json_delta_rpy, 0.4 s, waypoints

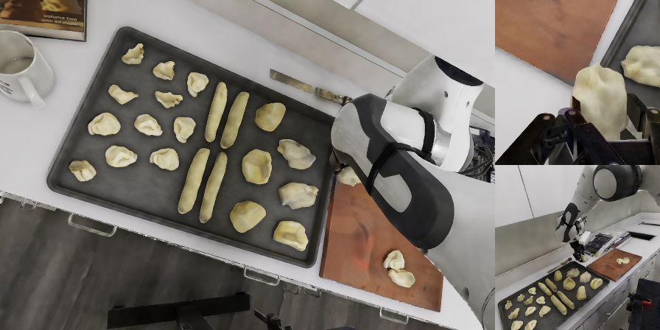R 564 -252 115, -21 -15 -97, -13 98 -13, 51. Camera 449 200 724, 19 -32 -93, -7 -95 32

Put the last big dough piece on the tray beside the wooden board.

{"arm": {"position": {"x": 90.5, "y": 28.3, "z": -16.7}, "rotation": {"roll": 2.5, "pitch": 10.4, "yaw": 30.3}, "grip": 0.12}}
